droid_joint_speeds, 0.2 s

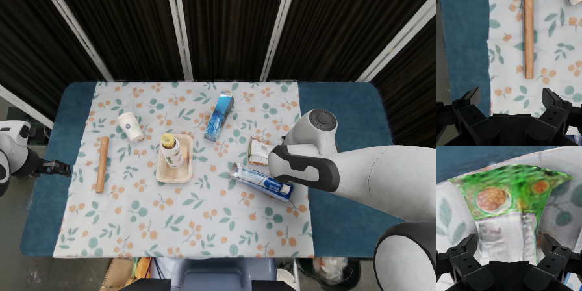R joints -23 29 18 -129 -13 157 66, 535 -266 17, 1 6 -100, -96 28 0, 85. L joints -2 -4 29 -141 3 137 -22, 421 460 191, 0 0 -100, 2 -100 0, 85. Camera 260 -34 864, 36 1 -93, 1 -100 -1

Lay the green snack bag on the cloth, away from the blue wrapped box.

[0.18, -0.04, -0.16, -0.01, 0.23, 0.01, -0.17, 0.00, 0.00, 0.00, 0.00, 0.00, 0.00, 0.00, 0.00, 0.00]
